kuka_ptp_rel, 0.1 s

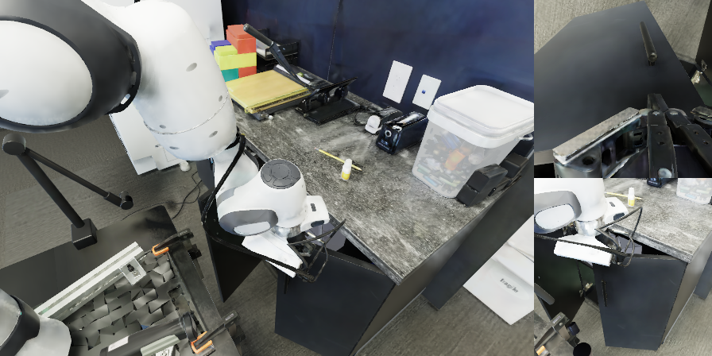R joints -10 38 7 -126 17 177 -44, 578 -32 324, 21 7 -98, -38 92 -2, 0. Camera 291 -361 984, 39 63 -67, 85 -52 0

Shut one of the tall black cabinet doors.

PTP_REL {A1 0.94, A2 1.93, A3 0.33, A4 2.00, A5 0.95, A6 2.42, A7 1.93}
